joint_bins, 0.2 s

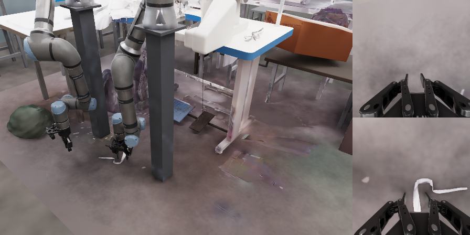R joints -319 -244 -30 4 90 -80, -73 -21 16, 0 0 -100, -52 86 0, 57. L joints -230 -230 -56 16 90 50, -292 238 86, -1 0 -100, 17 99 0, 40. Camera -857 -1141 1213, 63 54 -55, 66 -75 2

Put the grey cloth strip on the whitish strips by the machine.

128 127 128 129 128 128 46 128 128 128 128 128 128 115
